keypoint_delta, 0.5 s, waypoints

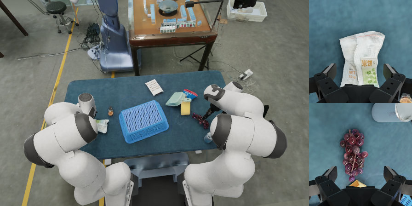R 353 1033 463, -30 94 -13, -64 -30 -70, 85. L -479 1070 438, -23 97 -5, 13 8 99, 85. Camera 1146, -1 88 48, 100 2 0

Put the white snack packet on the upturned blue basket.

R510507495505498508515507496 L501499499502500506500500497
